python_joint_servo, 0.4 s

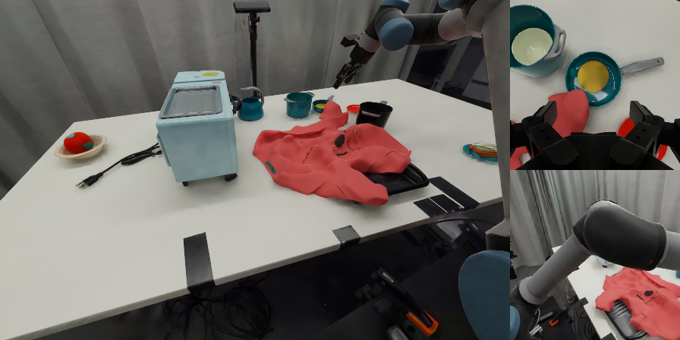R joints -214 -39 57 -122 -70 -51, 833 -300 130, 38 15 -91, 34 -94 -1, 85. Camera 145 386 407, 72 -29 -63, -40 -92 -4
arm.servo_j([-3.735, -0.679, 0.992, -2.133, -1.227, -0.898])
arm.gripper.move(0.085)

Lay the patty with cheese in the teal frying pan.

arm.servo_j([-3.735, -0.683, 0.993, -2.135, -1.227, -0.898])
